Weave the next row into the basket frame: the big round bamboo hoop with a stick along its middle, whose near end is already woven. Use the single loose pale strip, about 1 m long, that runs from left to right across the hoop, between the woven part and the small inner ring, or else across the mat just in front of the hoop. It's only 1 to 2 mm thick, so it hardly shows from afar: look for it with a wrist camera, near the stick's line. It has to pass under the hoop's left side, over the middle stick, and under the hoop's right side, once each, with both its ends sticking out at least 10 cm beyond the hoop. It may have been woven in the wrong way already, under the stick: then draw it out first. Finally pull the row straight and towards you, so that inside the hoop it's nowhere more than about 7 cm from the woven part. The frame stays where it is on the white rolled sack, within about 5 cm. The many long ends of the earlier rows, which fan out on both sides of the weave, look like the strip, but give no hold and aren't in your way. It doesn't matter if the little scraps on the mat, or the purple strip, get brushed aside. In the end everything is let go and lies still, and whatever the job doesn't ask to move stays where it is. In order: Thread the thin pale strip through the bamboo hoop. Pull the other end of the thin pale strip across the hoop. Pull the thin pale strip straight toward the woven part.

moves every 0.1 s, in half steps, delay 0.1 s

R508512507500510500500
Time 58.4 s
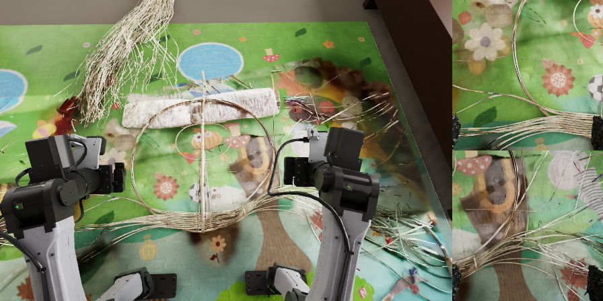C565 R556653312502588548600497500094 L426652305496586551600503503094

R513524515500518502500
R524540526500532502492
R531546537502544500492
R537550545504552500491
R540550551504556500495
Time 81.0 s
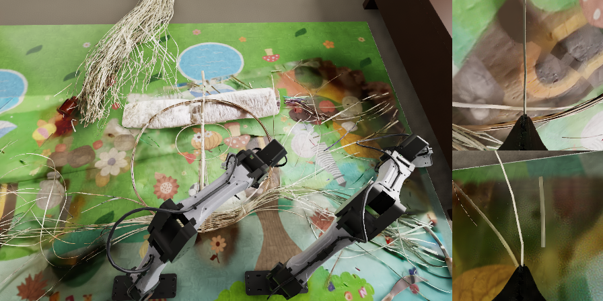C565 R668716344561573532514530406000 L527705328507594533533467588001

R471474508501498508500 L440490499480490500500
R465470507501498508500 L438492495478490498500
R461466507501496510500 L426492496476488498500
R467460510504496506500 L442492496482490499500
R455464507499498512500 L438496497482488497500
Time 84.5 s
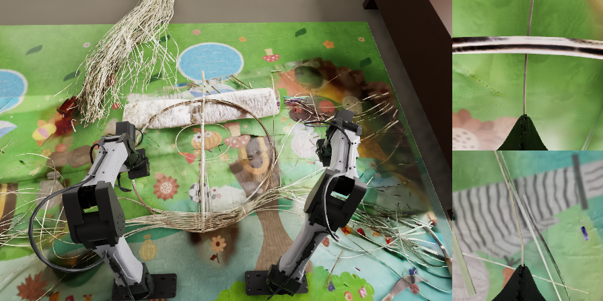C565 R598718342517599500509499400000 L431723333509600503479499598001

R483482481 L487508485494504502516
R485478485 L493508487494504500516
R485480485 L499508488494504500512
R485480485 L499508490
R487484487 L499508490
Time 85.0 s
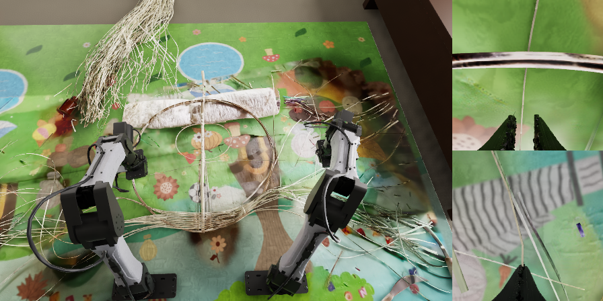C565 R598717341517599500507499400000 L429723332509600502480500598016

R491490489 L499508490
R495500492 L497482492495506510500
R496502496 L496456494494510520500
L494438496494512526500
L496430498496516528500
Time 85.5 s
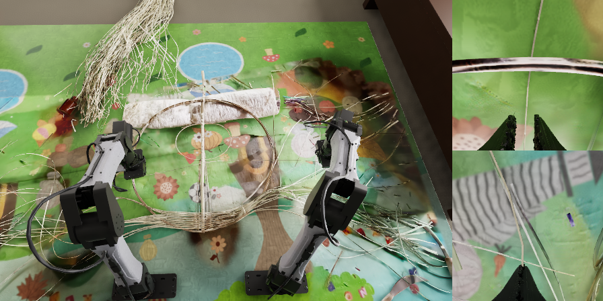C565 R596715340515599498507497400000 L427720331505600500482501598016

L474442496494516524508
L448454498494516520508
L424470502495512514517
L413486503495510510514
L420502502493508508507
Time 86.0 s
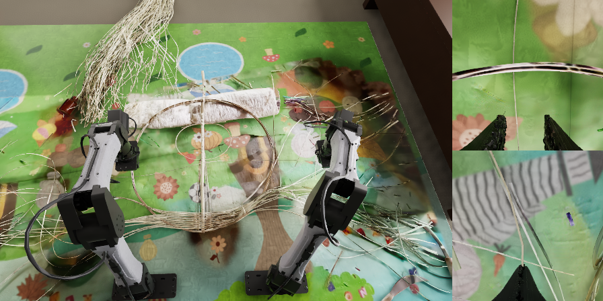C565 R596715340515599498507497400000 L420709334493600501490498599033

L440518501490510505500
L466526499488510503500
L474524502490508501509
L474522502492506501509
L472520504494504502505
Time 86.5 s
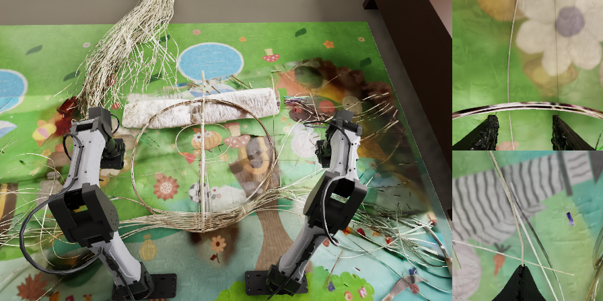C565 R596715340515599498507497400000 L409708335490600500493499600043

L474522502494502500500
L478522502494502500500
L480522502494502500500
L482524505494502500500
L482524505494502500500
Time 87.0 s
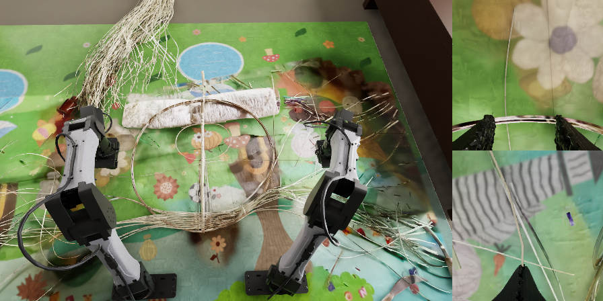C565 R596715340515599498507497400000 L405707335490600501494499600045

L488524503494502500500
L494524502494502500500
L498522500494502500500
L498522500
L498522502
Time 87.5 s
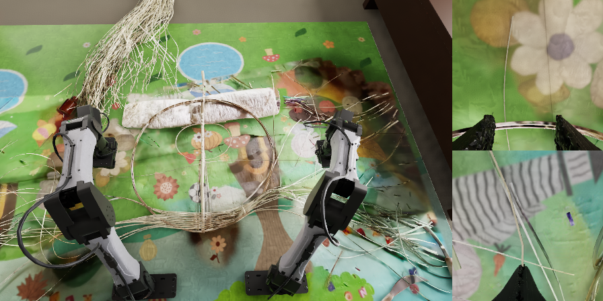C565 R596715340515599498507497400000 L403708336490600500494499600045

L498520502
L498512502
L498504502
hold
hold
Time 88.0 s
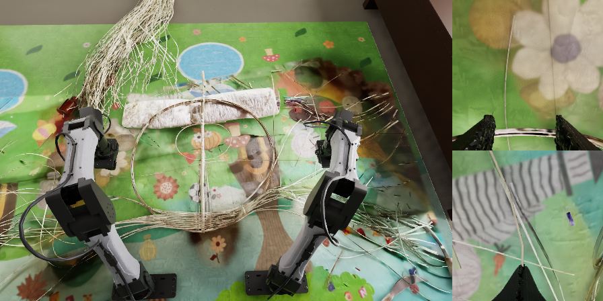C565 R596715340515599498507497400000 L403711336491600498495502600045

L490506493500506496500
L481514485501512492500
L468532473501520486500
L467550465502526480500
L482560473504524480500
L497560490505522482500
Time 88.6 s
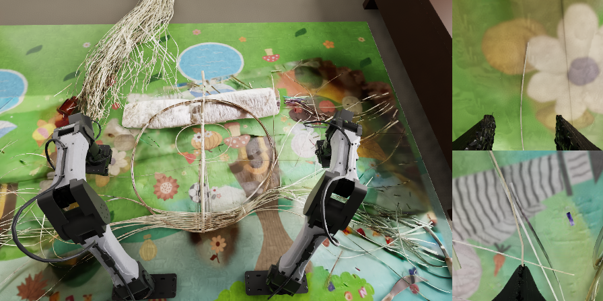C565 R596715340515599498507497400000 L396715330494600495502505600045

L510556507509516489500
L513556513509510491500
L517562509507506490500
L517564509505504492500
L517552509505502492500
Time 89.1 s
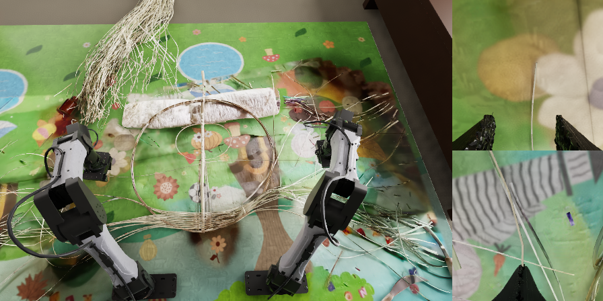C565 R596715340515599498507497400000 L394723328497600496509504600045

L515538509505502492500
L515526507505502492492
L518520505505502492492
L520520502503502492490
L520520500503502492494
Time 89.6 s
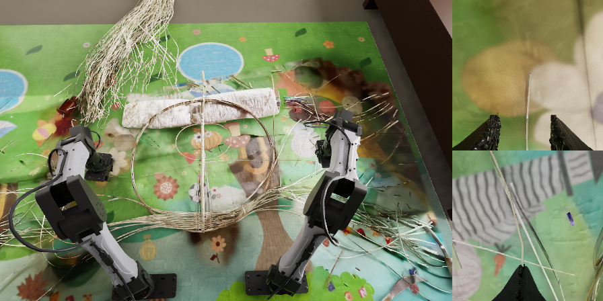C565 R596715340515599498507497400000 L393727329496600497510503599037

L520520500503502492490
L516516499502500494493
L510508503502500496471
L508508499500500496475
L509508493498500496492
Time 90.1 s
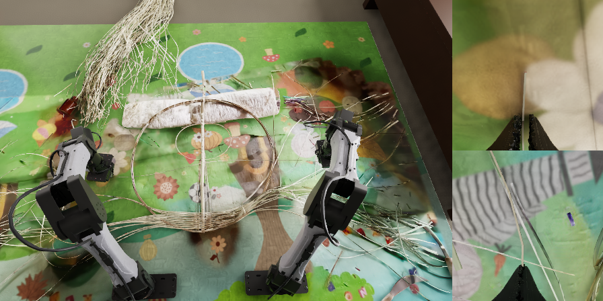C565 R596715340515599498507497400000 L394729330498600499510501600005

L507508492
L507508492
L507508492
L507492492
L509474493
L509458493
L509442493
L504442494
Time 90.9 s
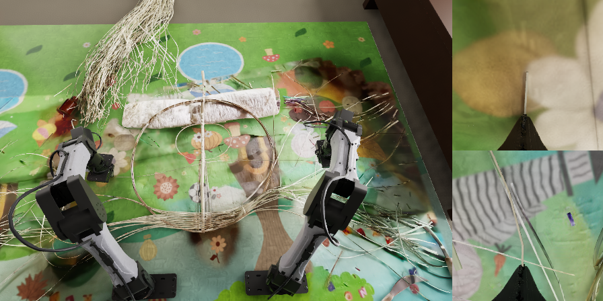C565 R596715340515599498507497400000 L395729329500600498510502599000

L498444504
L493450508
L493454508504500504500
L491454509506500504500
L491454509506500506500
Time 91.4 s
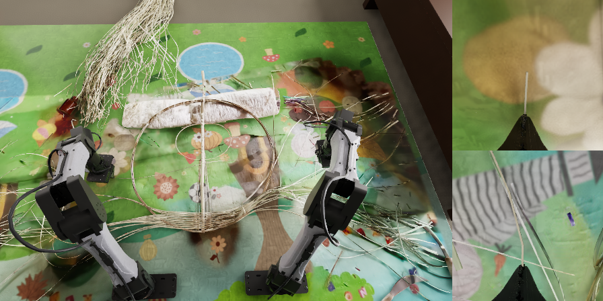C565 R596715340515599498507497400000 L396727328502600496510504599000

L491460507506500506500
L496468504504500504500
L496476504
L498486504
L498496500
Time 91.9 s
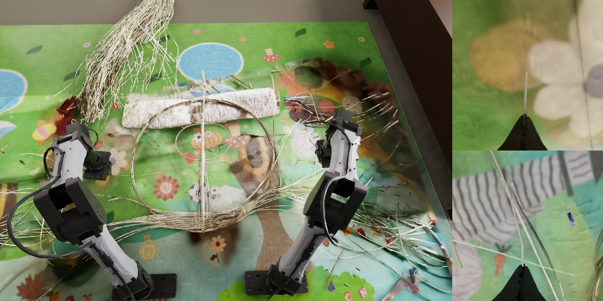C565 R596715340515599499507497400000 L395722329501600498510502599000

hold
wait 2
R480500498500504500500 L482484499499496510500
R460498497500508500500 L466468495498494520500
R434496495500512502500 L444448494500490530500
R419496486498516502500 L430432495499488538500
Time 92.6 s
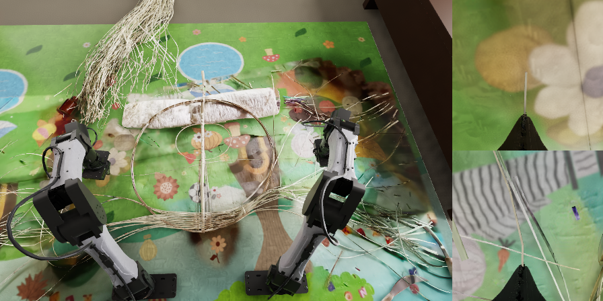C565 R593716341515599499507498400000 L394720329497600498510502600000

R425488482500518502500 L430434493499486536500
R427476480502522500500 L427438488497486536500
R427472478502524500500 L421442482497484536500
R424476476502524502500 L415440481497484538500
R416480471500522504500 L411436481497484538500
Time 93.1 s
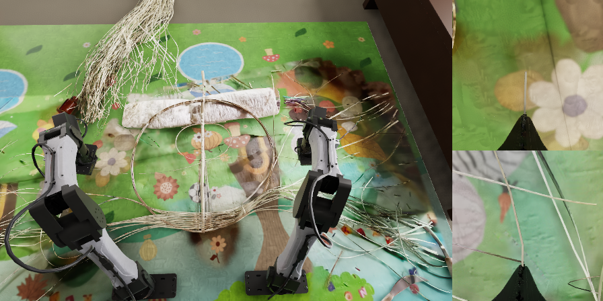C565 R577716342514599498500498400000 L383708329478597499505502600000

R412484467498520504500 L411432485499484536500
R408484465498520506500 L409432485499484536500
R436484467496518506500 L431456485498488526500
R436486465496516506500 L433466485496490522500
R433488463494514506500 L431470487497492518500
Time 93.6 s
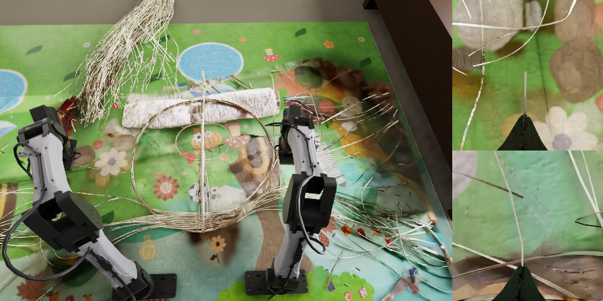C565 R560715342513599499494500400000 L370695328460592499498500600000

R419486460493512508500 L417462490499492518500
R437486461494510506500 L430482493495494514500
R433486459493508508500 L433502491493496510500
R433488457493510508500 L432520493492500505500
R423488456493510510500 L422518496494500506500
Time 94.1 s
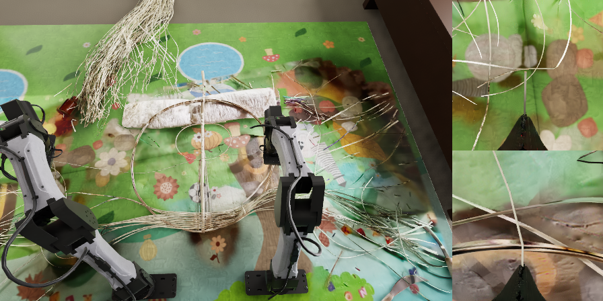C565 R546715342510599500492501400000 L359683327452588503494494600000

R441488459493508508500 L434518499496500506500
R435490459491506507500 L436514503499500508500
R435494459491504507500 L437514507499502508500
R425496460491504507500 L423504512505500512500
R443496462492504505500 L433512513503500510500
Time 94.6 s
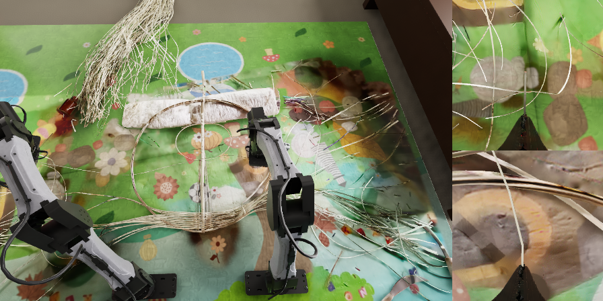C565 R532715340506600500493501400000 L350678324448585504494492600000

R441502463492500505500 L431516513505500510500
R440508465492498505500 L428514519509500515500
R428516468492496505500 L416506522513500519500
R446516472492498503500 L426510522511500517500
R442524475492496503500 L426506524513500517500
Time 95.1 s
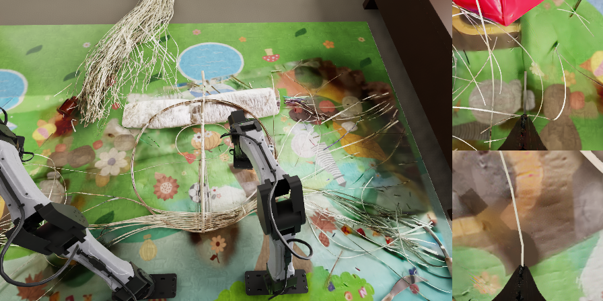C565 R518715337503600500498500400000 L341674322443582506494488599000

R439532481492494503500 L424500526515502519500
R427540484492492503500 L414494525518502523500
R445534488494496504500 L426500524515500519500
R443534488494494504500 L428498525517500519500
R443536490496494504500 L430498527516502521500
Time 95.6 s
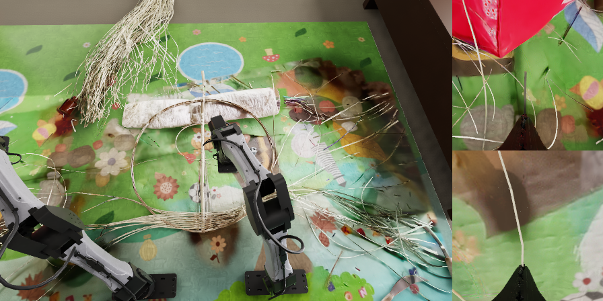C565 R504719335501600499507499400000 L332671322436576511495482598000

R463540491494498502500 L438504527515502517500
R485540491494502500500 L450512522511502513500
R531534494494514500500 L474522522506502504500
R567530495494522498500 L492532523502502500500
R569530489492520495500 L494530524
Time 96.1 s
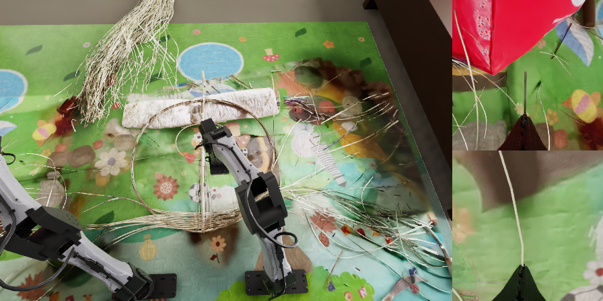C565 R499723335499600500509501400000 L327669322431571514496478597000

R583516490492522495500 L506538521498502494500
R587502495496520496500 L519542519497500490500
R589498491496518494500 L527546520493500487500
R599490494499516492500 L540552521491500483500
R603484496501514490500 L547558518489498481500
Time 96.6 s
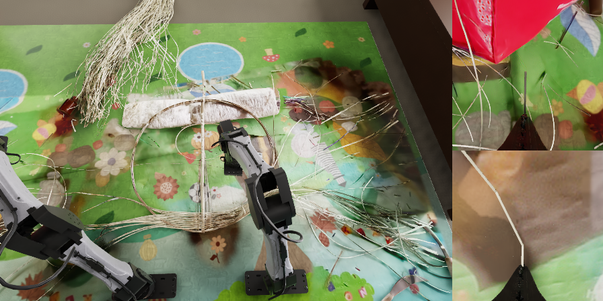C565 R512728336501600496496496400000 L332672323435575512497482598000

R601482494501510488500 L545558515487498481500
R605484492501506488500 L545560515487496481500
R609486490499504488500 L545560513487496483500
R583488488499502490500 L527554514491494487500
R563486487499500490500 L513550513493494491500
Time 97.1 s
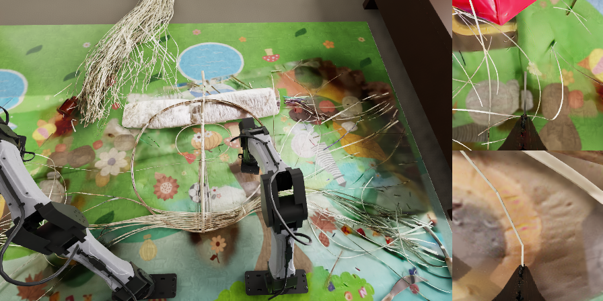C565 R529728338504600496488497401000 L343676324444583507497489599000

R545486483499496492500 L501548510494494494500
R539486483499496492500 L493546510496494498500
R540488481498498494500 L493544513
R537486483498498494516 L493544513
R531486482498500494516 L491538513
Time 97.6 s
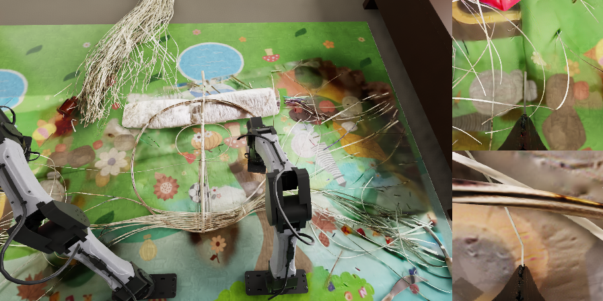C565 R534728338505600496488497401002 L346678324447584505496492600000

R525486482498500494512 L489534513
R523486482498500494500 L487532513
R523486482498500494500 L487530515
R523486482500500494500 L487528515
R521460486500494498500 L487526513
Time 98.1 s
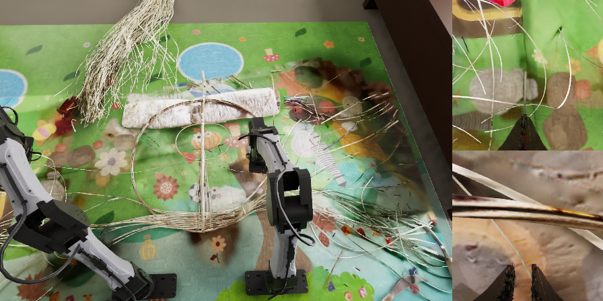C565 R535727337505600496489497401016 L346679324447585504495492600000

R515436491500486502500 L489524509
R511428493498482504500 L492518503
R508428495496478504500 L496508502
R530444504496478502509
R553462510494478502509
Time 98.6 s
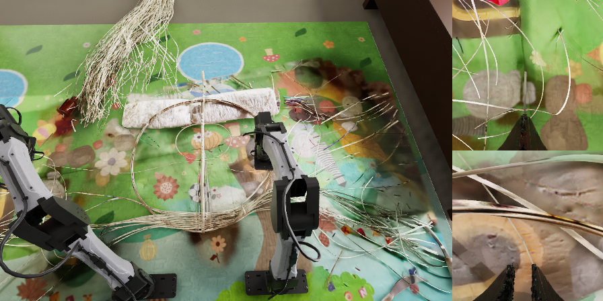C565 R539717338506600500497500400018 L344683326446584503494492600000

R573476518492484499517
R575490520490486497513
R563506517488486497507
R547526510484488497500
R530534500482490499500
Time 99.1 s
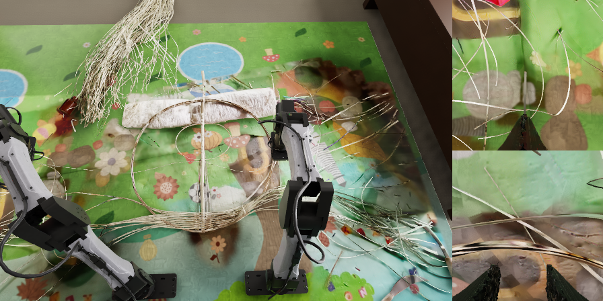C565 R553708344507600505503504400036 L344683326446584503494492600000

R524530502484492499509
R524526504486494499509
R524526506488496499500
R524528504488498499500
R520528502488498499500
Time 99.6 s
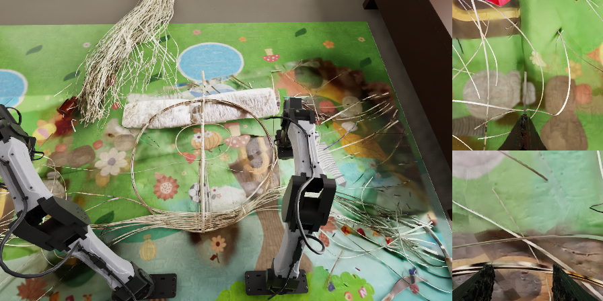C565 R558709346508600503507503400045 L344683326446584503494492600000

R518528501488498499500
R516528501488498499500
R518530501488498499500
R512530501488498499500
R508532499488498499500
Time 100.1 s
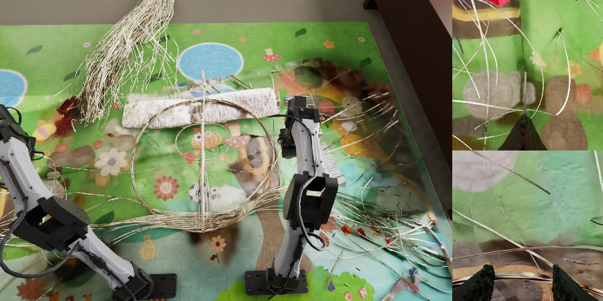C565 R561708348509600503507502400045 L344683326446584503494492600000

R502532496488500499500
R502530496488500501500
R500530496488500501500
R500530496488500501500
R500528496490500501500
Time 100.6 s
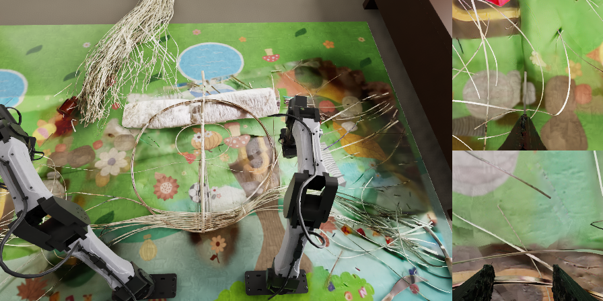C565 R562709348509600501508501400045 L344683326446584503494492600000

R500516496494500502500
hold
hold
hold
hold
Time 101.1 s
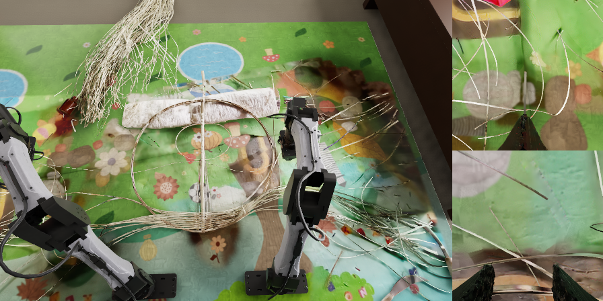C565 R562712347509600498508497400045 L344683326446584503494492600000

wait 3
R496508506500492504500
R493516513499486508500
R490530523499478514500
R486546527496472520500
R482558523496474520500
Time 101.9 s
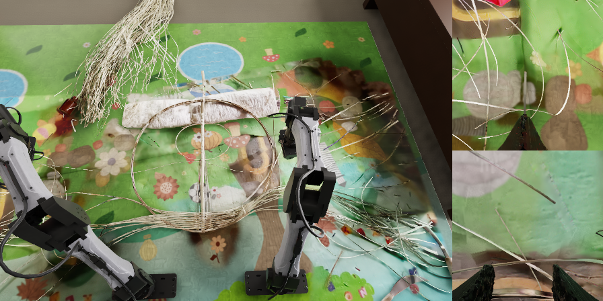C565 R563714349507600498514497401045 L344683325446584503494492600000

R481562517499478518500
R483556515503486514500
R485556515505492510500
R487562509503496508500
R489570507504498506500
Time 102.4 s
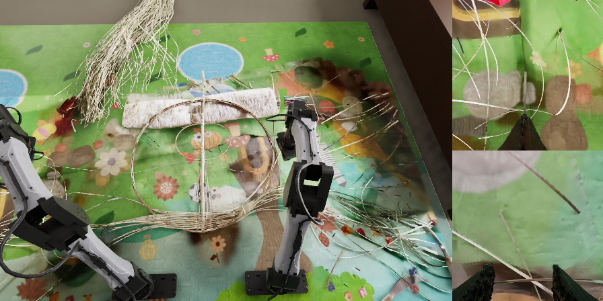C565 R562723351502600496525495403045 L344683325446584503494492600000

R489556507504500506500
R489542509506500506500
R489528513506500506492
R489524509504500506492
R489524507504500506489
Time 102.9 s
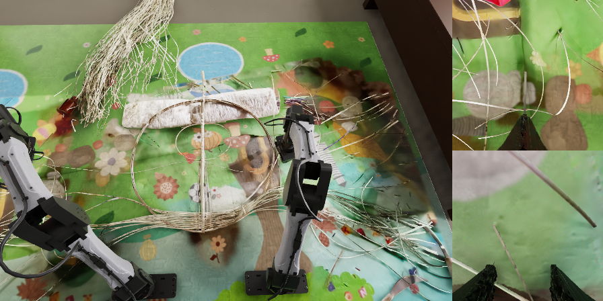C565 R562728351501600496525495403040 L344683325446584503494492600000

R490524505502500506494
R490524503502500506491
R490524501502500506493
R490524499500500506471
R492524495498500504474
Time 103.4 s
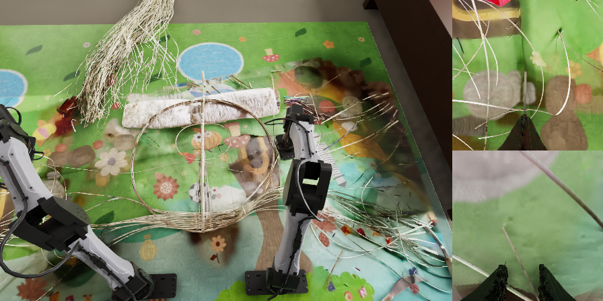C565 R561729353501600499525498403017 L344683325446584503494492600000

R493524487496500504492
R493522487
R495522488494500502500
R495522488494500502500
R495506488494500502500
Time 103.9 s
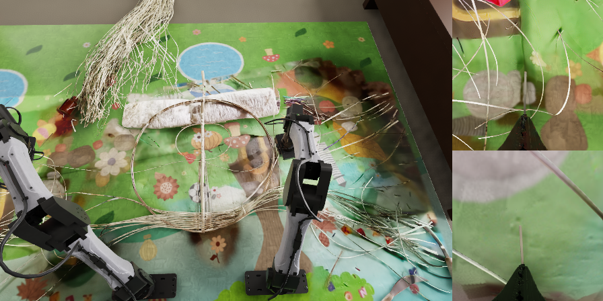C565 R561729353500600500525500403000 L344683325446584503494492600000

R495490488494500502500
R495474488494500502500
R493456487494500502500
R495458490
R494464496
R494472496
R496474498
